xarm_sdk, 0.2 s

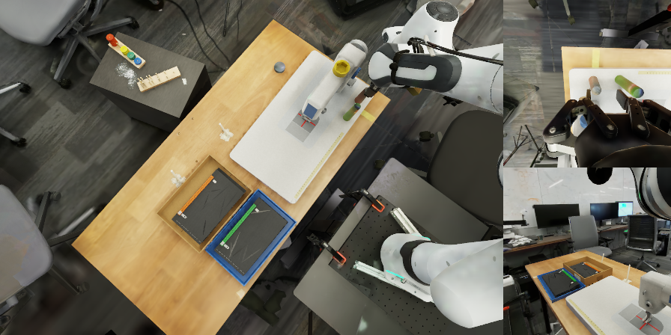R 423 -375 157, -1 2 -100, -5 100 2, 56. Camera 454 226 1007, 12 -14 -98, -76 -65 0
arm.set_servo_cartesian([422.7, -375.1, 156.9, 178.9, -0.6, -176.8])
arm.set_gripper_position(535)

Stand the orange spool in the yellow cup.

arm.set_servo_cartesian([427.6, -383.2, 149.1, 179.9, 0.1, -176.9])
arm.set_gripper_position(538)
